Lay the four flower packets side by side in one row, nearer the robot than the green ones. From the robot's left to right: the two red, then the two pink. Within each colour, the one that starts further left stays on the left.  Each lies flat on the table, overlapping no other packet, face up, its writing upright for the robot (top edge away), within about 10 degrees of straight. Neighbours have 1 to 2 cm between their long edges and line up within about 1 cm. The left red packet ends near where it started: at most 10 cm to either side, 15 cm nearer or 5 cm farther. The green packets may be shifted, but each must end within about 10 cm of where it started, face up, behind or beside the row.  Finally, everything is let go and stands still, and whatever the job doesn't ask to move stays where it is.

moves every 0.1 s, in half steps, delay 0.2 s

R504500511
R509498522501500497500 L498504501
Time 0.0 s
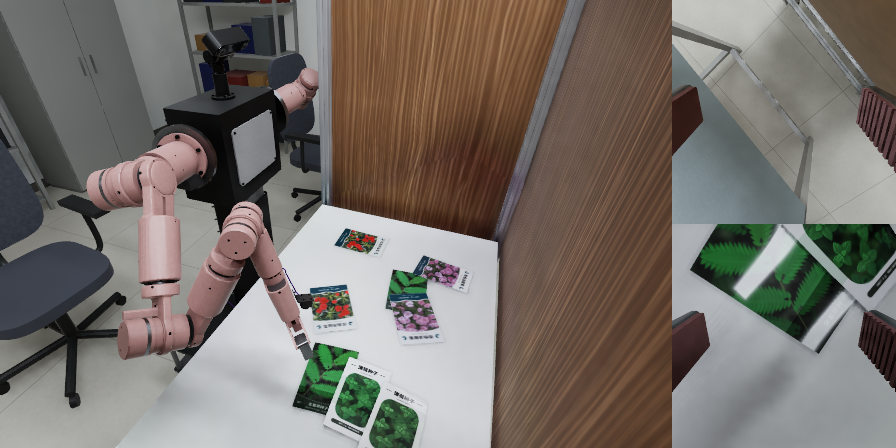C534 R478666376526596492532483407081e423636365 L557614597528595487412520457082e539586644

R519498553504498494500e511498506 L498504501
R527500575507496491500e518498512 L498504501
R534498596508494488500 L498504501
R539498616510494487500
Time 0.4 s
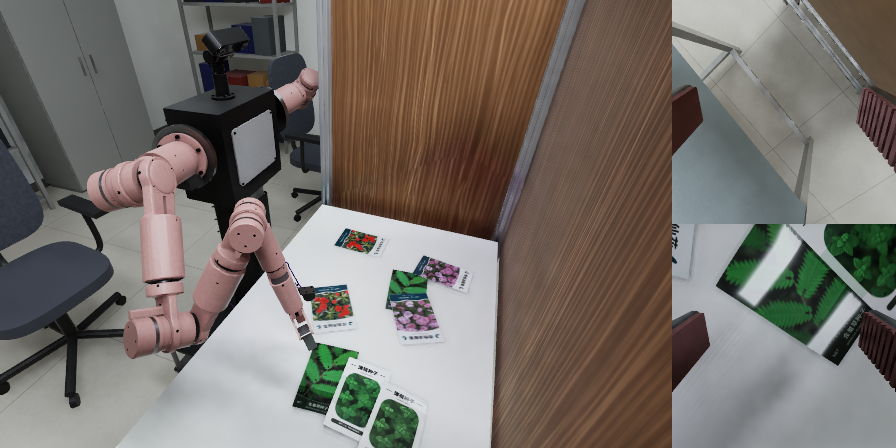C534 R481667384528596494532485407081e425637367 L557614597528595487412520457082e539586644

R542496623510494487494
R542494623510494487494e540504553
R541494626510494487493e537500550
R539494622508494488500
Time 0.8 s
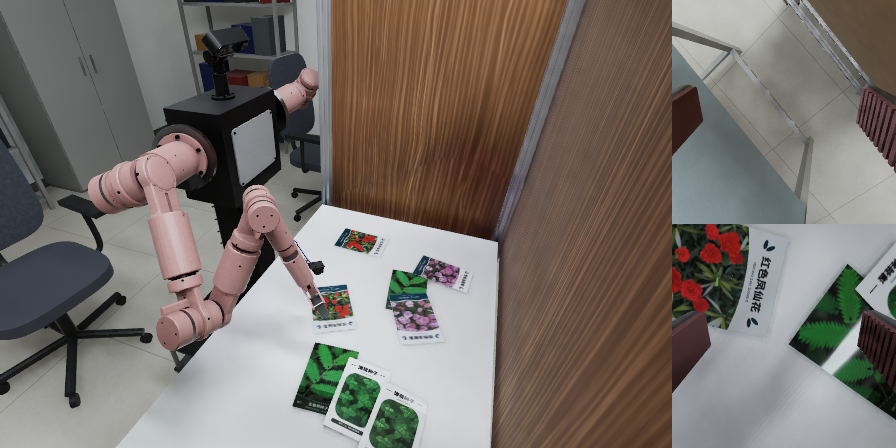C534 R488667408536593502535489407079e432640379 L557614597528595487412520457082e539586644

R541494626510494487495
R541494626510494487500
R538496625510494487495
R538496625510494487500
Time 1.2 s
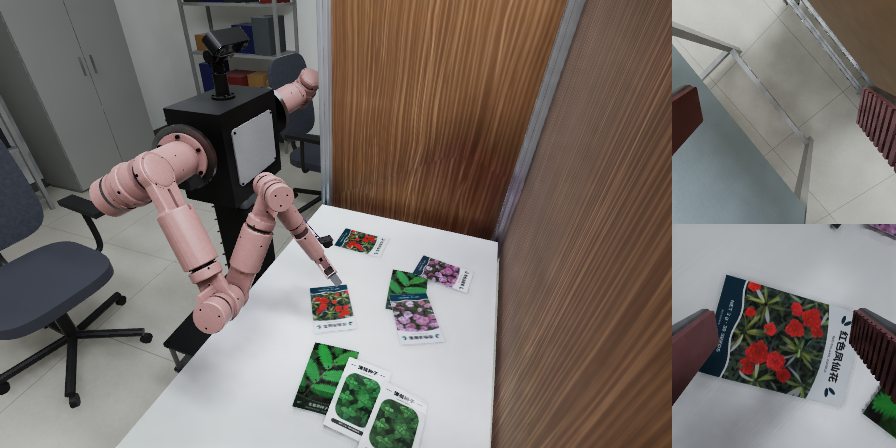C534 R498666438545588511538492408072e439642394 L557614597528595487412520457082e539586644

R538496625510494487500
R538496625510494487500
R538500625511494489495
R538502625511494489495
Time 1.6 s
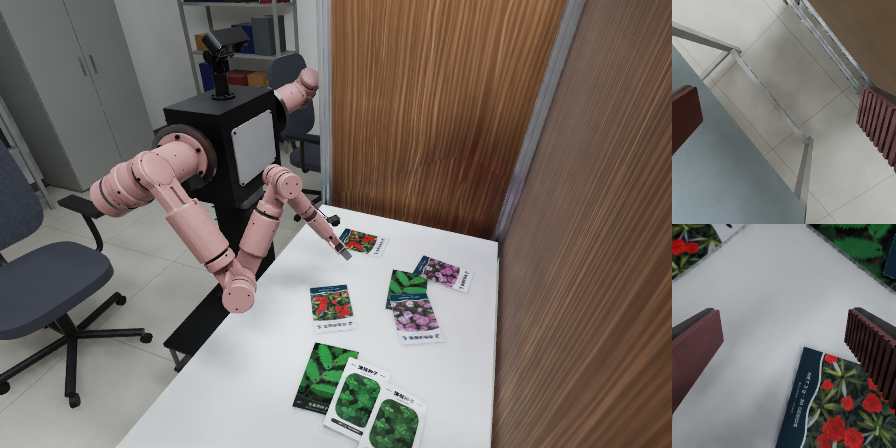C534 R506666465553582520541496409069e440644410 L557614597528595487412520457082e539586644

R537504621510494487495
R537508621510494487500
R531522600508496493500
R524536577505498496500
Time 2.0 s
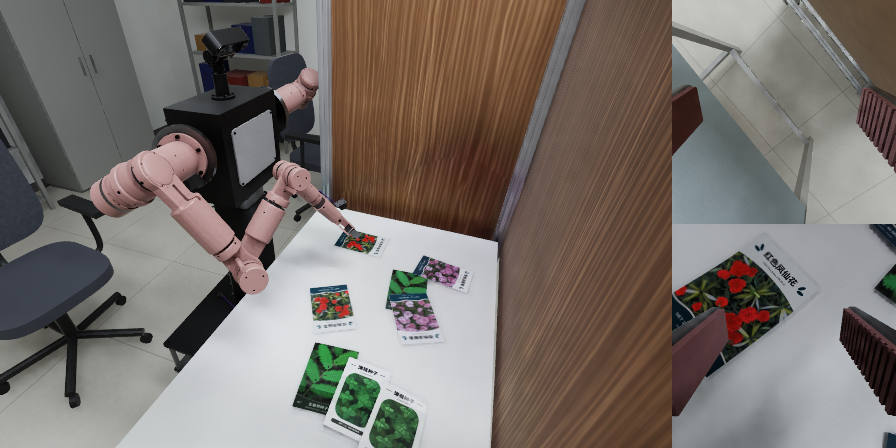C534 R515667491559575529545499411064e439644422 L557614597528595487412520457082e539586644

R513546538
R503550507
R503528497
R502508495
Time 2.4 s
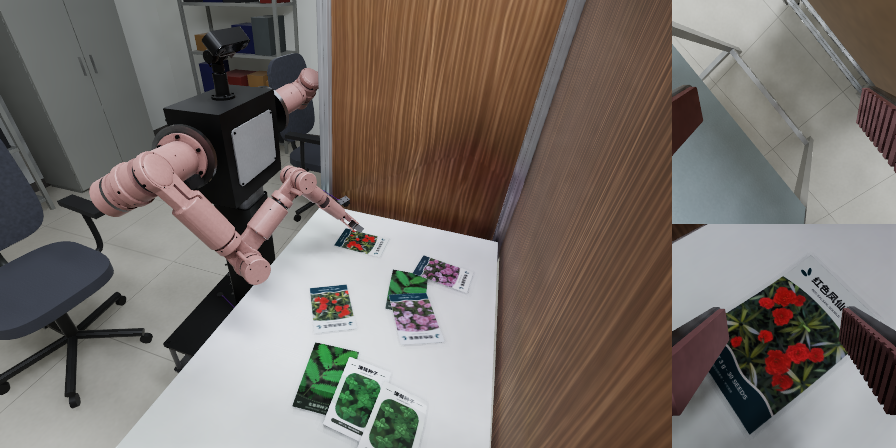C534 R517675502560573532547501412064e436645428 L557614597528595487412520457082e539586644

R503498497
R504498499
R506498498
R505498496
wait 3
R510514503
R517530506
R527546509
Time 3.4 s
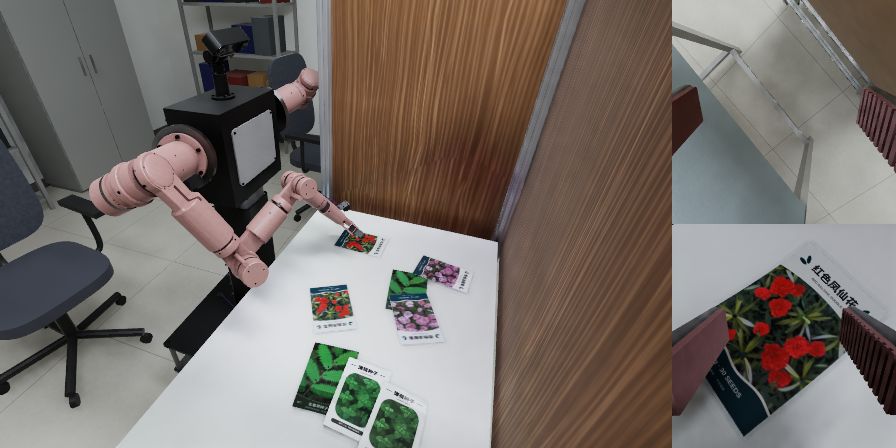C534 R517677502560573532546501411064e435645428 L557614597528595487412520457082e539586644

R535554512
R528550511
R520544507
R510530505
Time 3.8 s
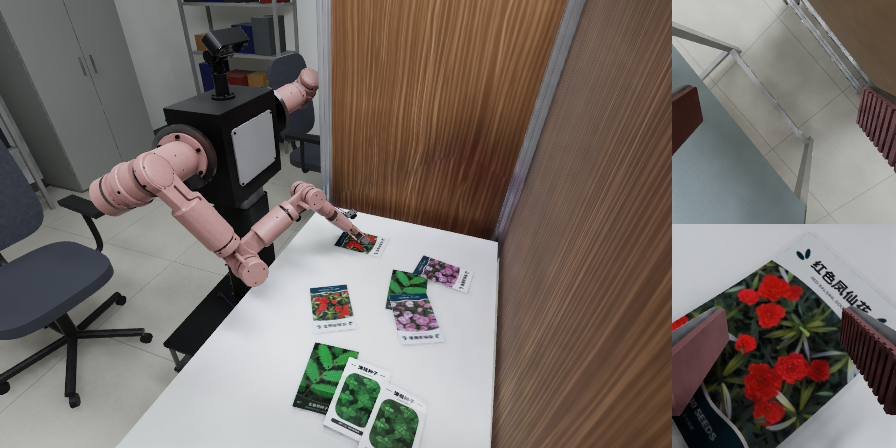C534 R524687504560573532546501411064e435645429 L557614597528595487412520457082e539586644

R504520500
R503510501
R500506500
R496502506
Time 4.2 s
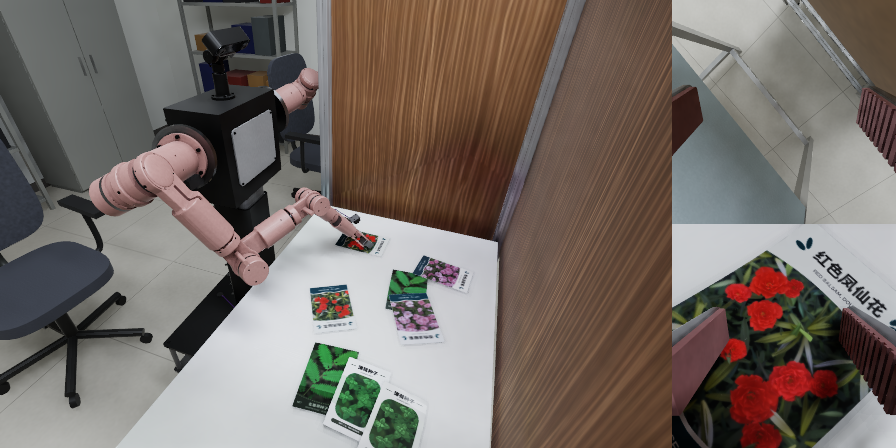C534 R527691505561573532546500411064e435645430 L557614597528595487412520457082e539586644

R492502512
R486502529
R478502543500498500500
R470502561
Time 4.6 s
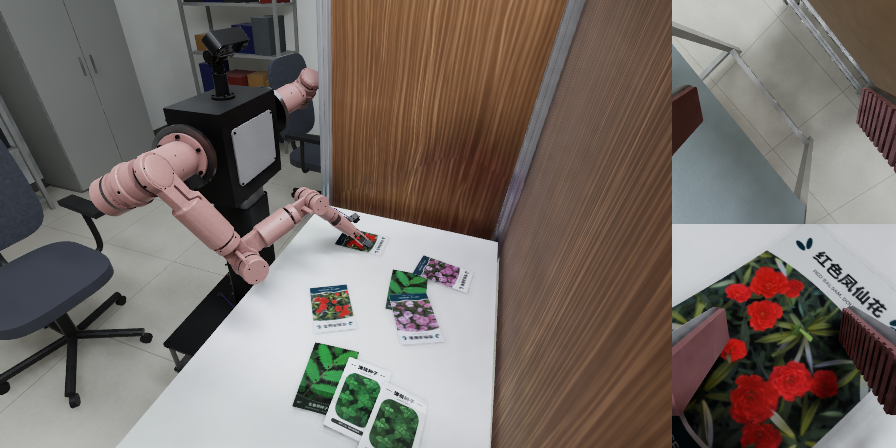C534 R526691507561572531546499411064e434645433 L557614597528595487412520457082e539586644

R465502574500496500500
R462502577
R465502570501496502500
R471502558
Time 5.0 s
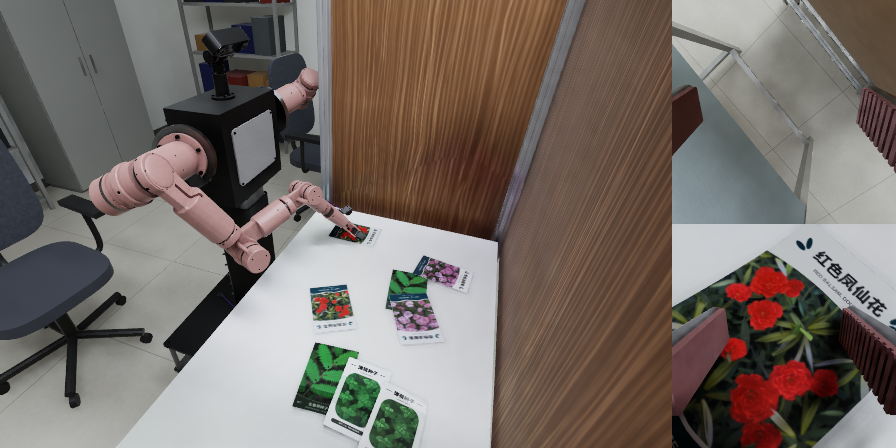C534 R519691522561572533548499412064e432643441 L557614597528595487412520457082e539586644

R479502545500496500500
R486500529e512486508
R489502517e517488500
R498502505
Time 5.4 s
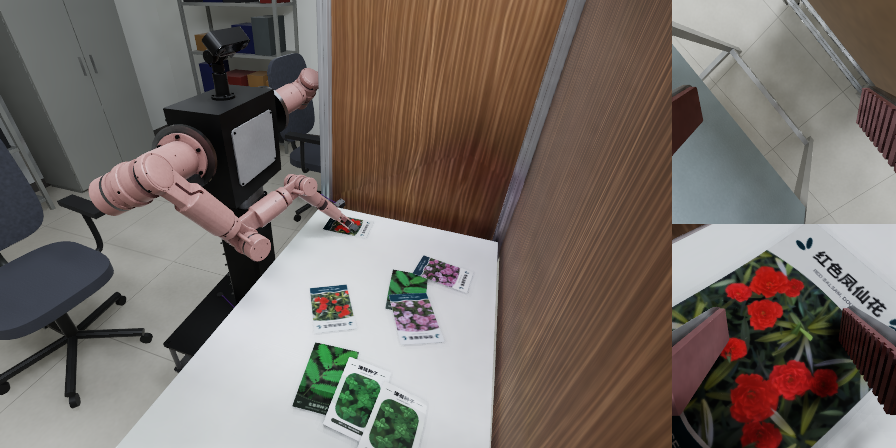C534 R514691532560572535551500414064e431640447 L557614597528595487412520457082e539586644

hold
hold
hold
R498502501
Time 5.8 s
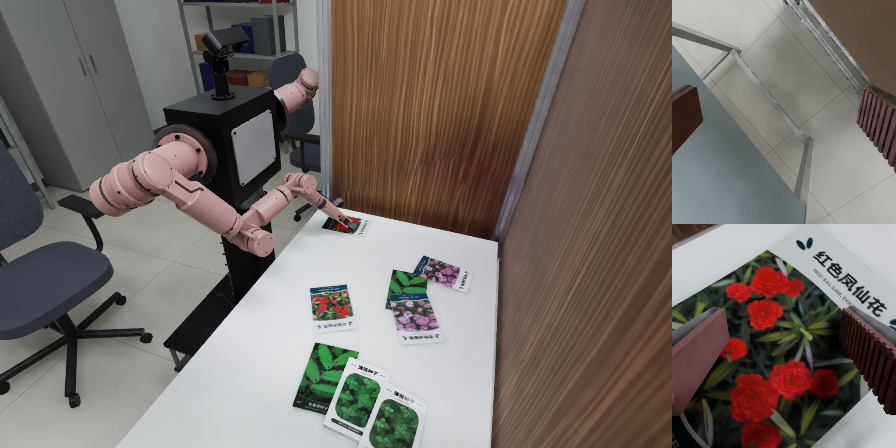C534 R514691533560572535551500414064e433639447 L557614597528595487412520457082e539586644

R499502503501502502500
R501498504
R503496503
R503494503
R504492505e520486496
R503484503e524484495
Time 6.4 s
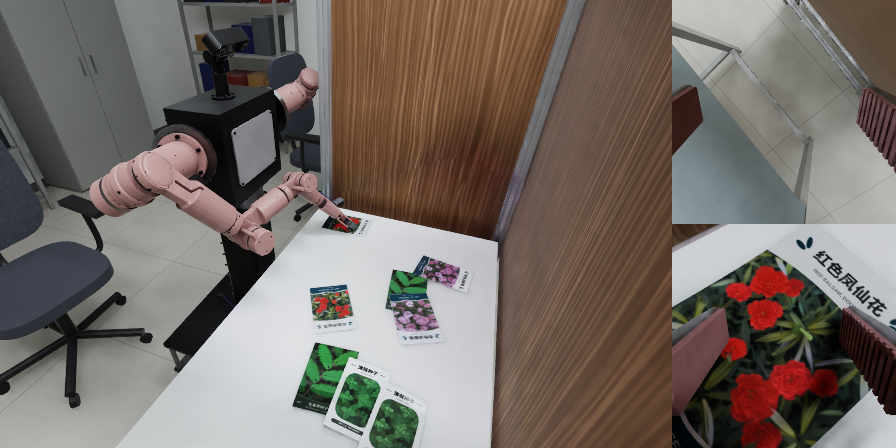C534 R514691534559573534550500414064e434638448 L557614597528595487412520457082e539586644

R504476500
R496470480
R490464459500502500500
R483460423499512498500
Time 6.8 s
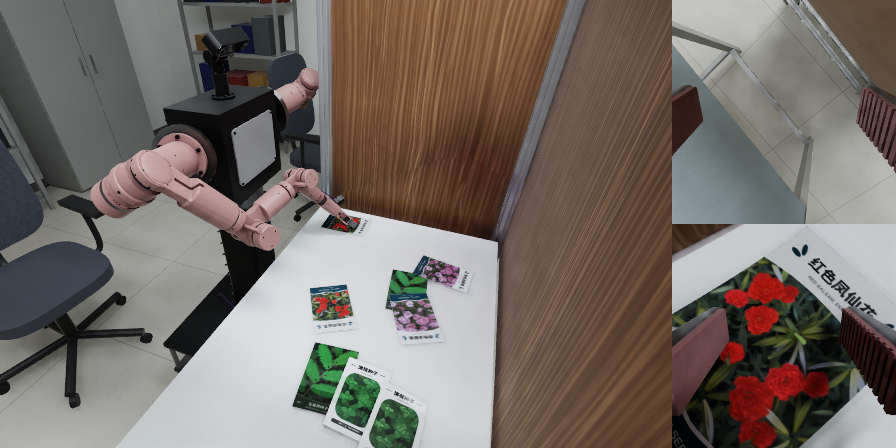C534 R514688533559573534550500413064e436637446 L557614597528595487412520457082e539586644

R475456398499522498500e501526442
R472462384500524500500e499526436
R471464378500524500500
R469470372500526500500
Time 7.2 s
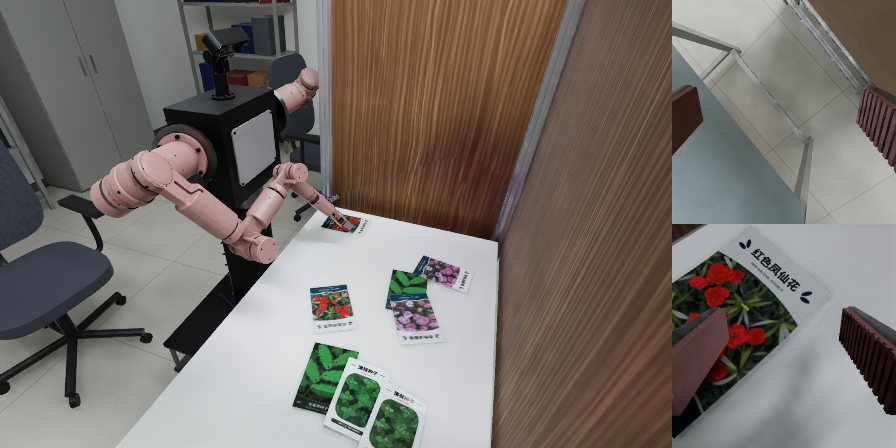C534 R508678513563573526538500408064e436642435 L557614597528595487412520457082e539586644

R470472374499526498500
R469476372499526498500
R469480372500526500500
R469482371500526500500
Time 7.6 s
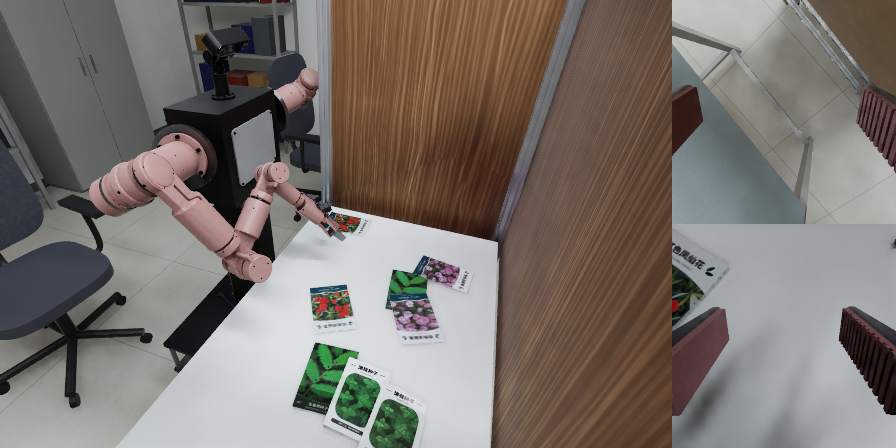C534 R502672485567573513519500402064e433647423 L557614597528595487412520457082e539586644

R469484371500526500500
R469488371500526500500
R469490371500526500500
R467494371499526498500
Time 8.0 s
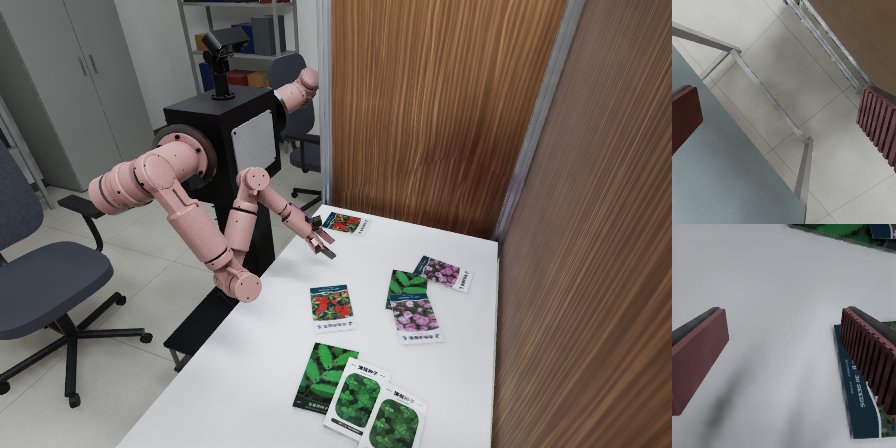C534 R495669458568574500500500400064e430650411 L557614597528595487412520457082e539586644

R467498371499526498500
R471516389500520500500
R476530406500514500500
R486544448498508501500
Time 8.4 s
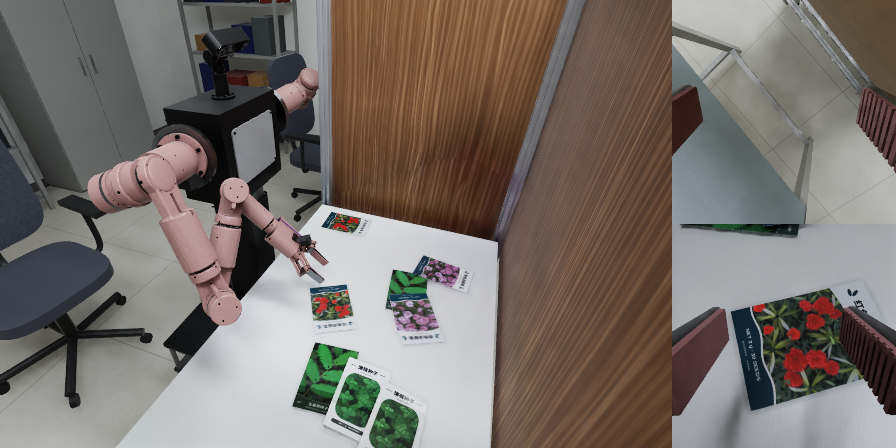C534 R489669435567573489484500401064e425650398 L557614597528595487412520457082e539586644

R501548480
R497534499
R497512497
hold
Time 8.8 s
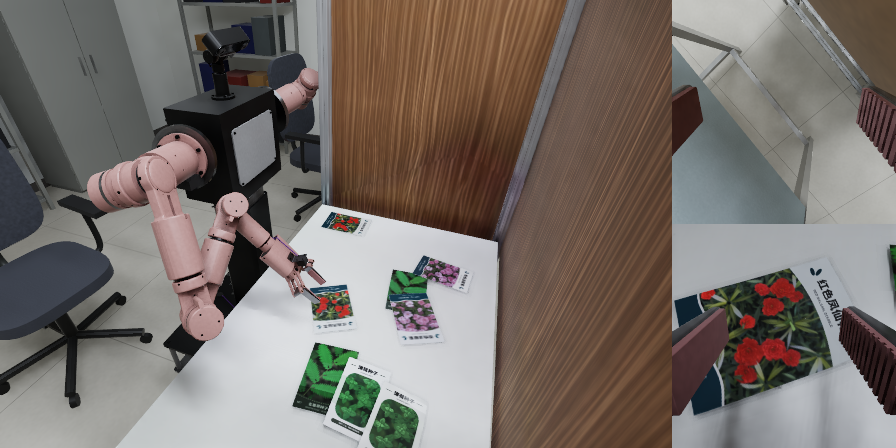C534 R487677426567573486479500402064e420648384 L557614597528595487412520457082e539586644

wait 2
R508512499
R514526497
R521540494
R529548493
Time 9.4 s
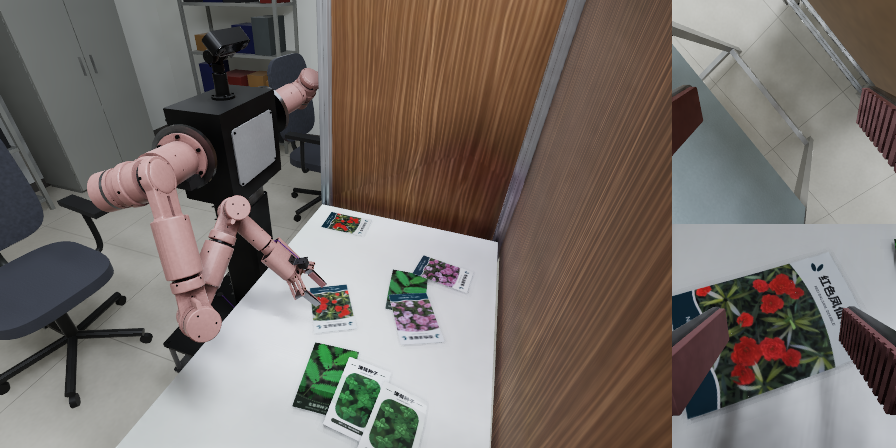C534 R488680426567573486479500402064e418648383 L557614597528595487412520457082e539586644

R525546492e493492483
R517540495e497494486
R509526496
R504516499
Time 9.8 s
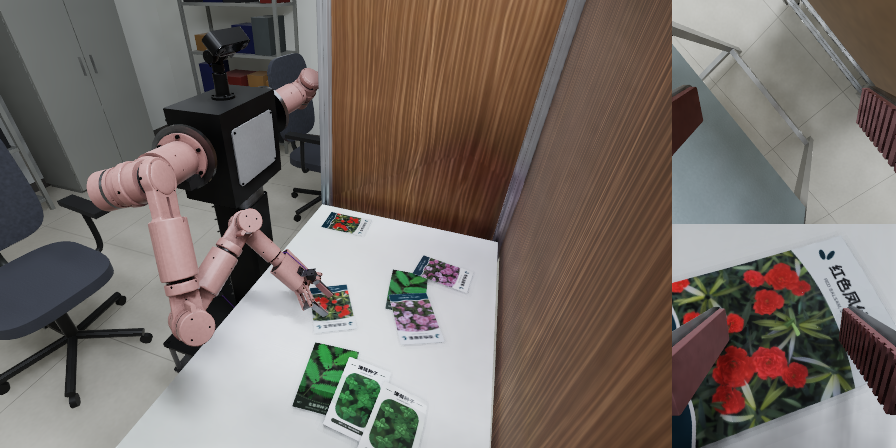C534 R493690425566573486479500402064e415648380 L557614597528595487412520457082e539586644

R502508499
R500504500
R500502506500498500500
R501498513502494499500
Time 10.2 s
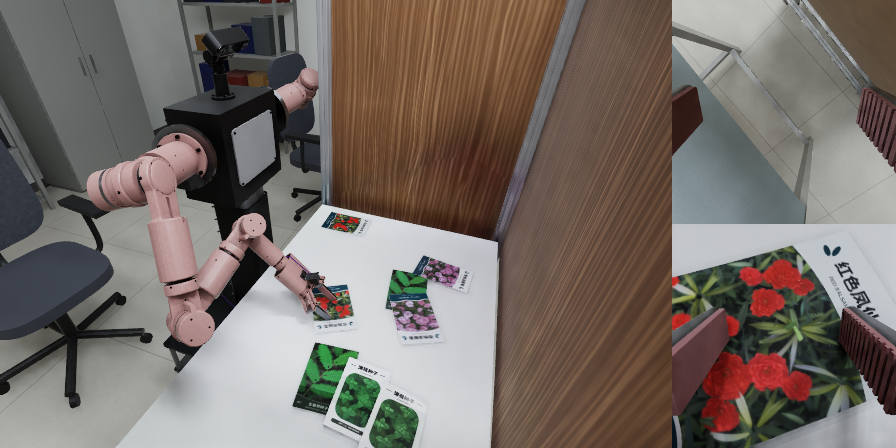C534 R495691425567573485479500402064e415647380 L557614597528595487412520457082e539586644

R501498530500488500500
R503500540500484500500
R504500561500476500500e520492501
R507500572500470500500e525492503
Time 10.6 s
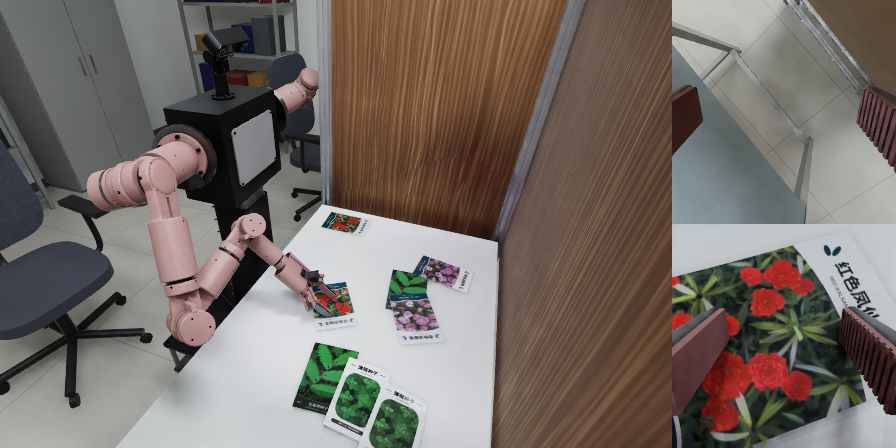C534 R495691430568573491487500401064e416647380 L557614597528595487412520457082e539586644

R508502585501466502500
R507500590500464500500
R507500594500462500500
R506502592500462500500
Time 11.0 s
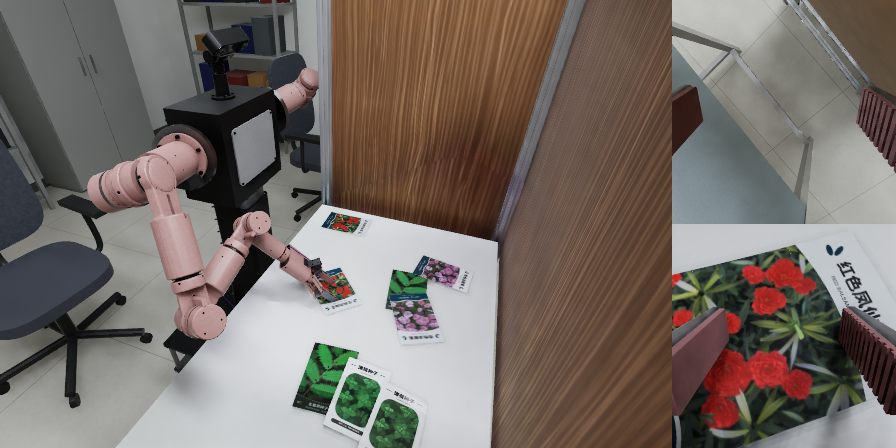C534 R496691447568573508511500401064e421645381 L557614597528595487412520457082e539586644

R506500592500462500500
R506500592500462500500
R506500592501464502500e529496525
R506502592501464502500e531496529
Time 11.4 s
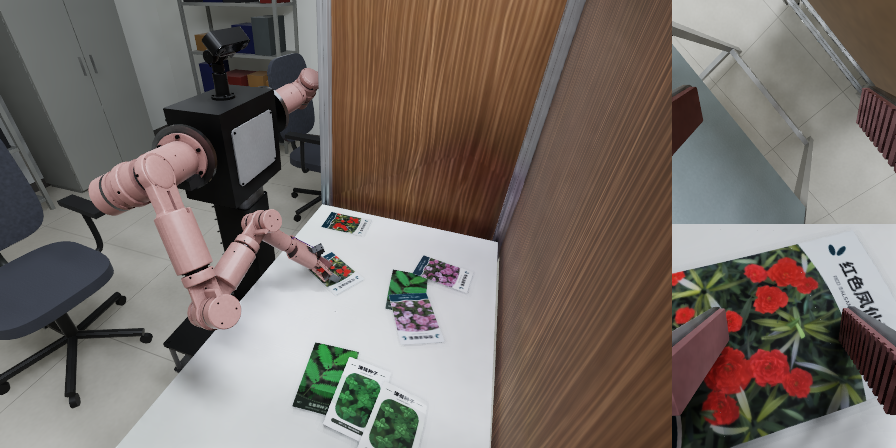C534 R498691465564573525537500407064e427643384 L557614597528595487412520457082e539586644

R506500592502464499500
R506500588500464500500
R507500577498468501500
R505500569500472500500
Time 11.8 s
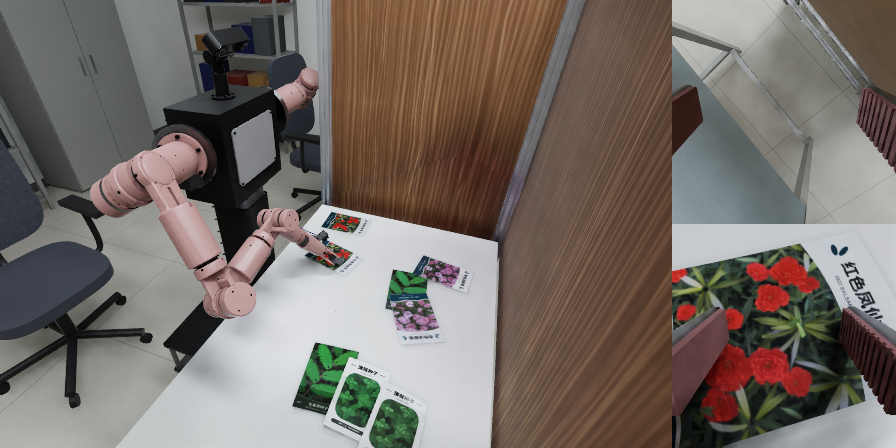C534 R499691485554573542561500421064e434641389 L557614597528595487412520457082e539586644

R502502555501478502500
R503502542501484502500e514498525
R502500527500490500500e505502517
R498502518500494500500
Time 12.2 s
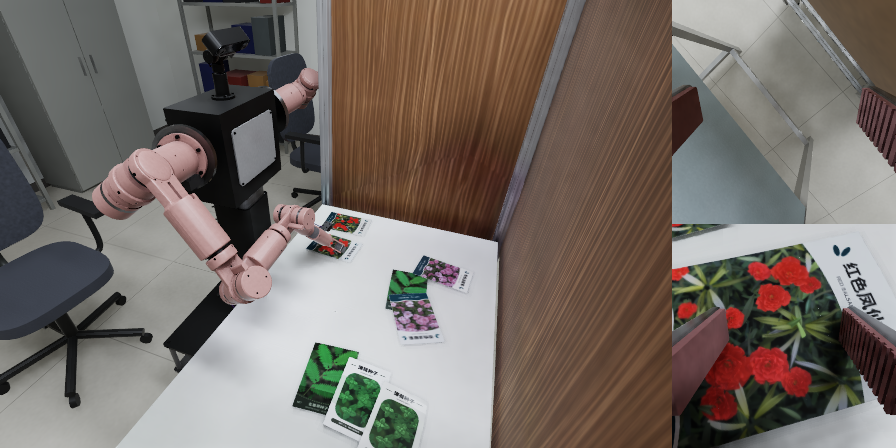C534 R500691500544573552577500436064e442638394 L557614597528595487412520457082e539586644

R501500508
hold
hold
hold
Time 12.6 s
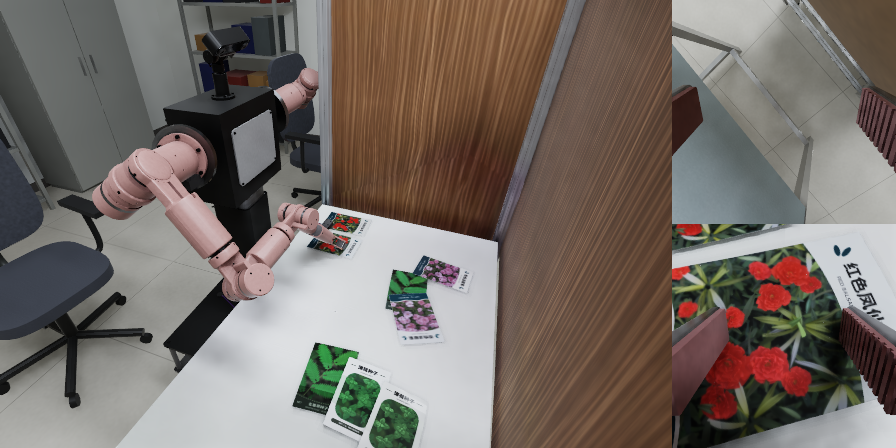C534 R500691502543573553578500438064e443638396 L557614597528595487412520457082e539586644

R500502504500496500500
R499502509500492500500
R502498506
R503494503
R503492503
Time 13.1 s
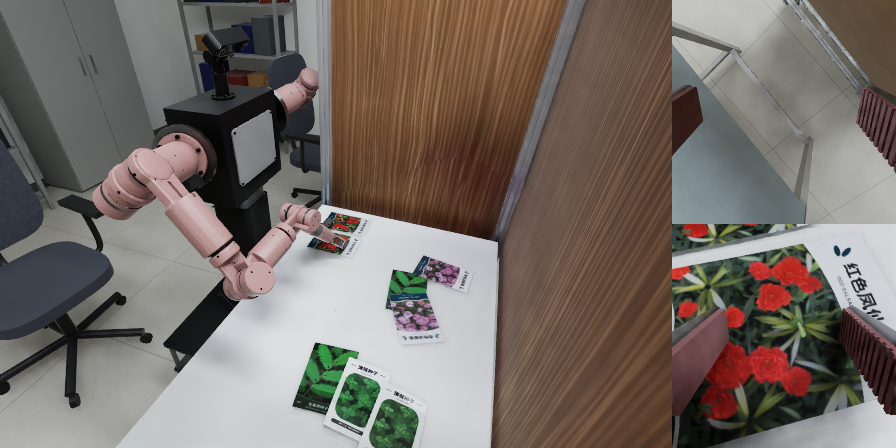C534 R500691503541573555580500440064e443637396 L557614597528595487412520457082e539586644

R506492504
R504484505
R501478504
R514464486500502500500
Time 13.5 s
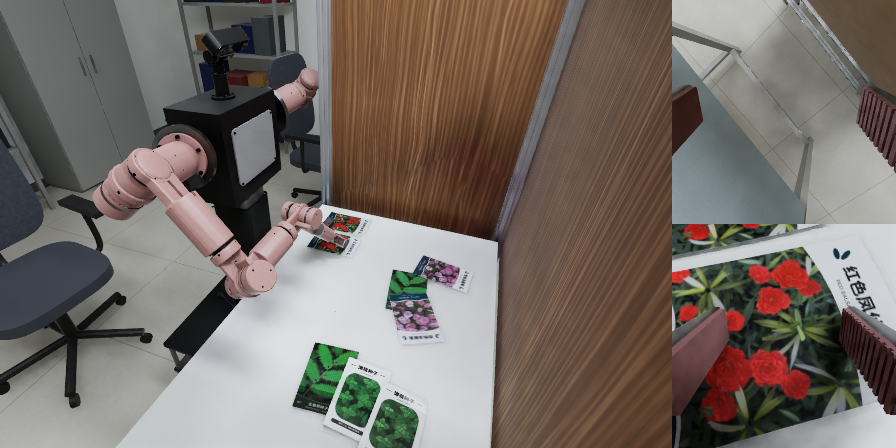C534 R500691503540573554580500440064e444636397 L557614597528595487412520457082e539586644

R527454470500504500500
R552448441500512500493
R569444419500520500493
R582450403499522498492e504478460
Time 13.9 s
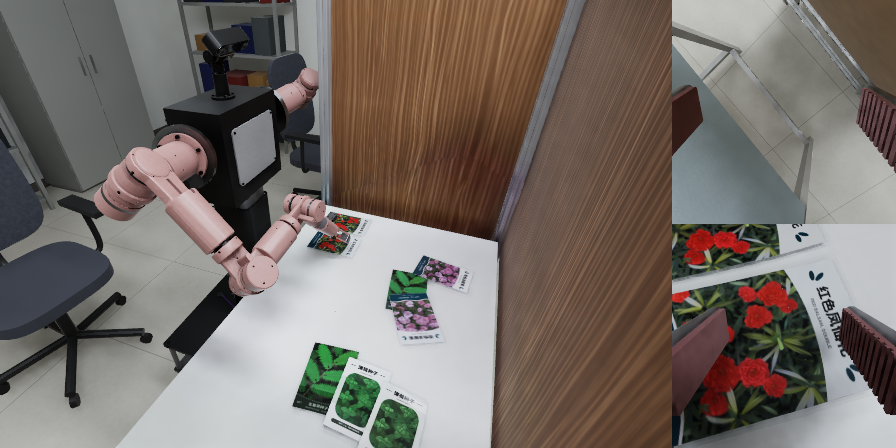C534 R504683499541574554579500438063e447633394 L557614597528595487412520457082e539586644

R585456400499522498500e498482462
R586466395500524500494
R588472395500524500500
R589478394500524500494
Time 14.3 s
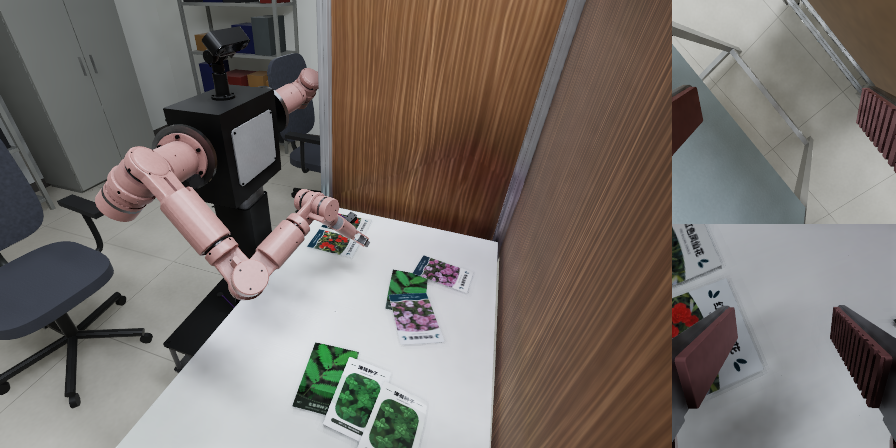C534 R523672477551574545566500425054e448627386 L557614597528595487412520457082e539586644

R589482394500524500500
R577500407500520500494e496500491
R566516421500514500495e493510498
R533542457500508500500
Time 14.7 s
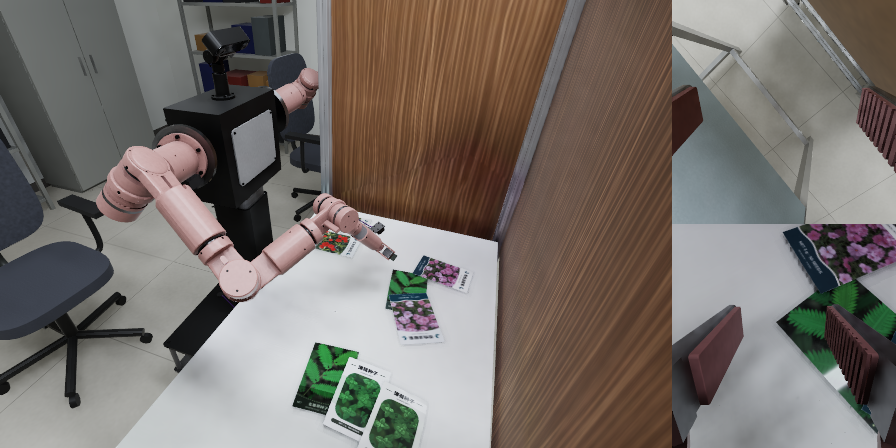C534 R540668458557573537554500416048e449623381 L557614597528595487412520457082e539586644

R508552488
R496536501
R498510501
hold
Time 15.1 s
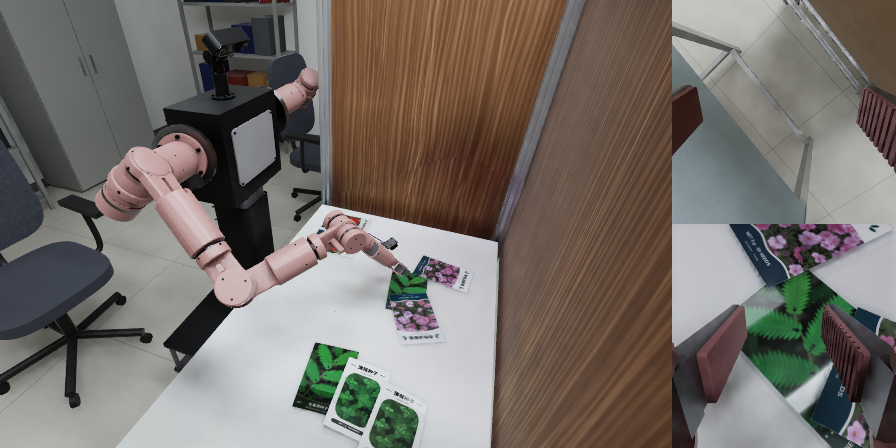C534 R546677449559574534550500413045e447626382 L557614597528595487412520457082e539586644

hold
R507514506
R514528509
R524540516
R528548521
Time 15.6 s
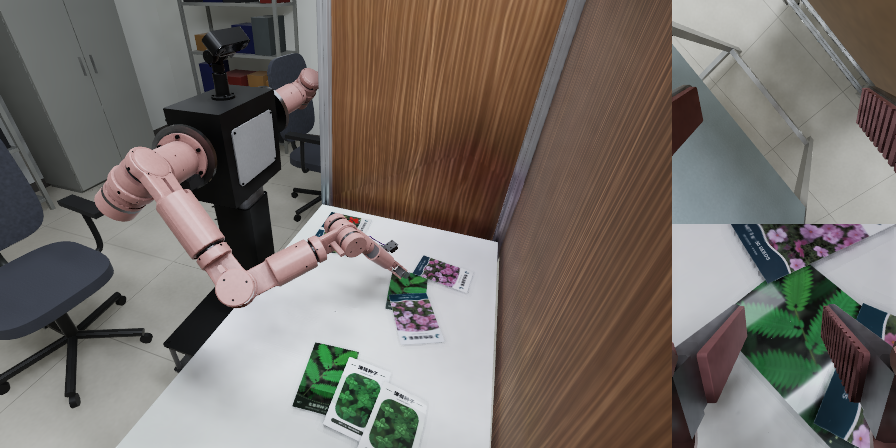C534 R547678450559573534550500413045e447627383 L557614597528595487412520457082e539586644

R523544521
R517538515
R510528509
R504520505
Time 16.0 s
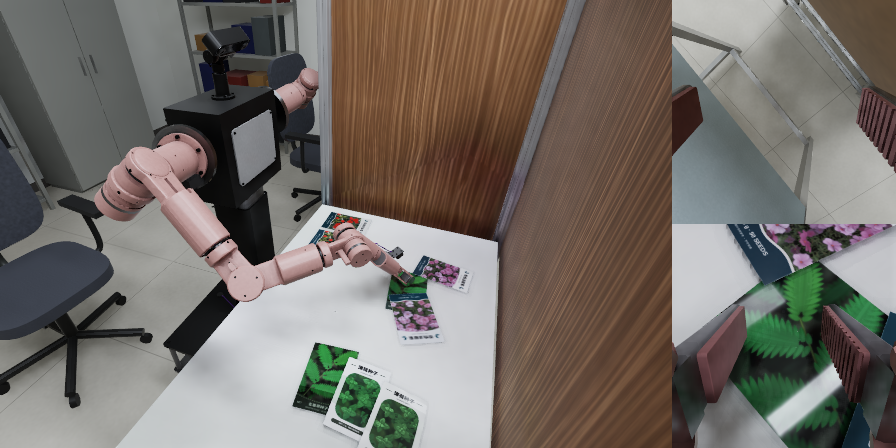C534 R553688454559573534550500413045e448630390 L557614597528595487412520457082e539586644

R501512502
R498508501
R497506497500496500500
R495504493
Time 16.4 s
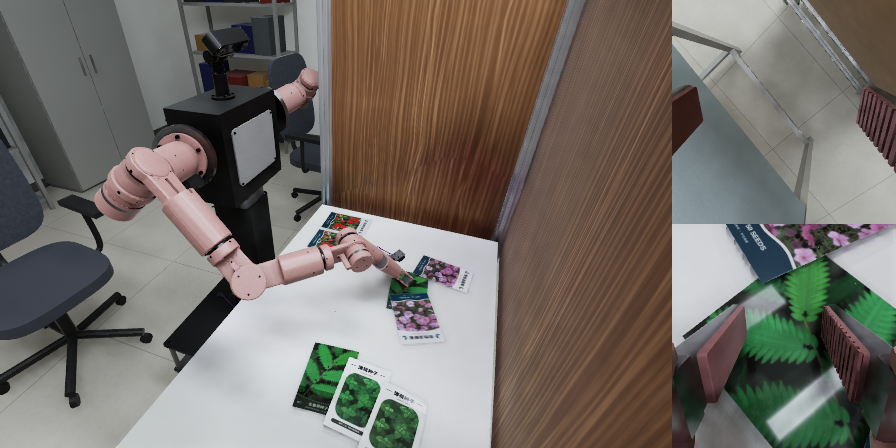C534 R554690455560572534550500413045e449630392 L557614597528595487412520457082e539586644

R489504487501492502500
R486504480501486502500
R481504469500482500500
R477502464500478500500
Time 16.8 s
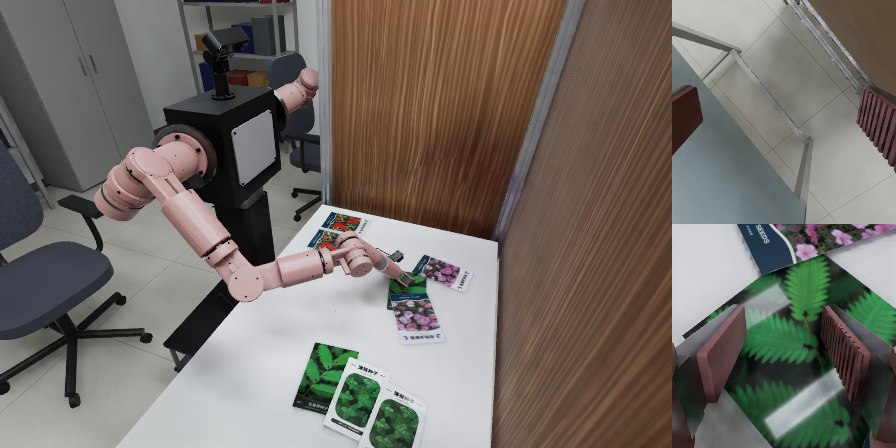C534 R553690454558572538555500417045e448630390 L557614597528595487412520457082e539586644

R472504455501476502500
R470504452501474502500
R472502457501476502500
R476504460501480502500
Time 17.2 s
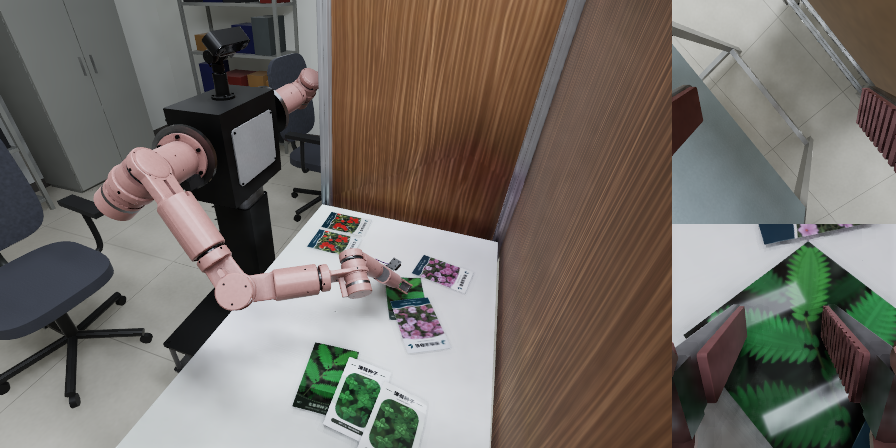C534 R547690446548572550572500430045e445629383 L557614597528595487412520457082e539586644

R481502467500484500500
R483502474500486500500
R489502483499490503500
R494500490499496503500
